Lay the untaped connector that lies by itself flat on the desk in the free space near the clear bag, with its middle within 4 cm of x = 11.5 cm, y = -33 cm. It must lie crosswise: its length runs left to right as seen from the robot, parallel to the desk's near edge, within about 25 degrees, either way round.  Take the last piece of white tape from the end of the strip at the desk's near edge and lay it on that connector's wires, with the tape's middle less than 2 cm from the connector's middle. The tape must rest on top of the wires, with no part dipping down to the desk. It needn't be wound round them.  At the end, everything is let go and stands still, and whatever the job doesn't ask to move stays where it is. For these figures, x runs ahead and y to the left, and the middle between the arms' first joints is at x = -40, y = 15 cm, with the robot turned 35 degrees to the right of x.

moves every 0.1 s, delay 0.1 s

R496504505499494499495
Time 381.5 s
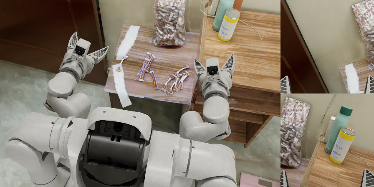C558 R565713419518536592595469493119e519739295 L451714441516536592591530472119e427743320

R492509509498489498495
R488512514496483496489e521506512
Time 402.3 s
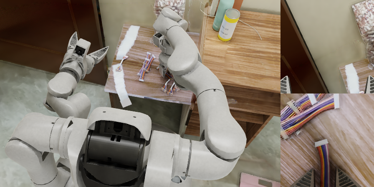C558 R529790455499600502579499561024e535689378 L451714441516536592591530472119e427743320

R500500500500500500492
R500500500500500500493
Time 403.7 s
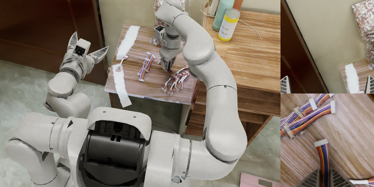C558 R529781455500600502579499561014e545679382 L451714441516536592591530472119e427743320

hold
hold
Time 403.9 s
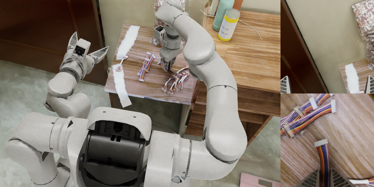C558 R530781455500600502579499561014e545679382 L451714441516536592591530472119e427743320

hold
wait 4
R504494509502494498490
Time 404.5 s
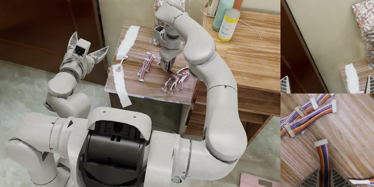C558 R529781455500600502579499561014e545679382 L451714441516536592591530472119e427743320

R509488517504488497490
R515488531508480495490
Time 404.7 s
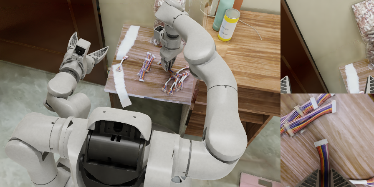C558 R530780457501600503576497566014e546678382 L451714441516536592591530472119e427743320

R521492539511474494490
R520497539511473495490
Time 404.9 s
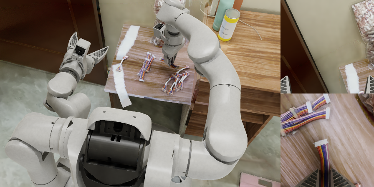C558 R534778463504599510564490576014e550675382 L451714441516536592591530472119e427743320

R521500538511474496490
R517506532510478498490
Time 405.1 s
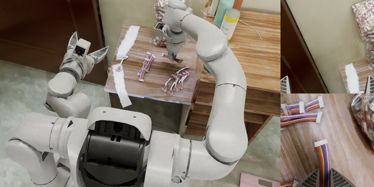C558 R538778471505598518547482586014e557673381 L451714441516536592591530472119e427743320

R514511526508481499490
R510519517505488499490
